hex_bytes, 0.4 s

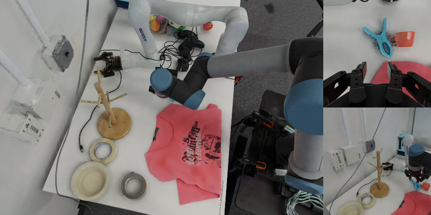R 18 914 531, 7 94 34, 98 -1 -20, 40. Camera 1026, 0 89 45, 100 0 0

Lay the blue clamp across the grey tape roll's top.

99284B88B7E07FA853886
